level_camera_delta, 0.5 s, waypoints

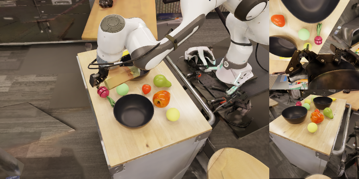R -120 618 571, -17 96 22, -81 -1 -59, 87. Camera 728, 0 76 65, 100 0 0

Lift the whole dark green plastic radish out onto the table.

R531454509474498480501
